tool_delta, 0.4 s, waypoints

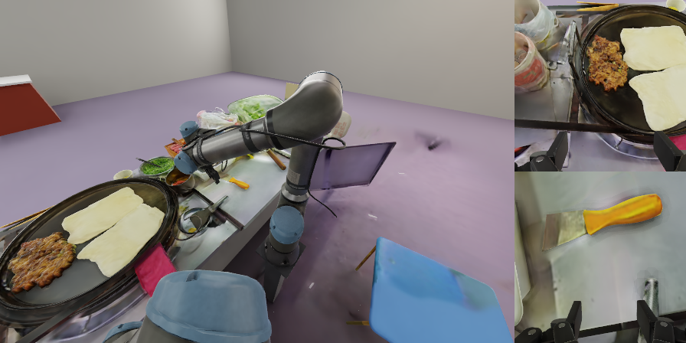R -227 591 615, 15 98 9, 68 -4 -73, 60. L -611 298 45, -37 87 32, 66 1 75, 88. Camera 728, 0 66 75, 100 0 0

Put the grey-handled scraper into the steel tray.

R453575532505503499501
